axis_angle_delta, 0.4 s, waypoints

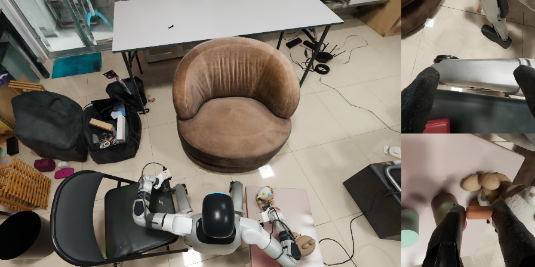R 146 -289 432, 36 5 -93, 88 31 35, 23. L 247 239 504, 17 -65 -74, -89 -43 17, 66. Camera -171 46 1637, 56 3 -82, 5 -100 -1

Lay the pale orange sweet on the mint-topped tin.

right position: -4.3 -9.1 -3.4; rotation: -0.78 0.46 -0.42 22.3; gripper: 0.0
left position: 0.3 6.6 -0.8; rotation: 0.98 0.08 0.16 18.2; gripper: 6.6
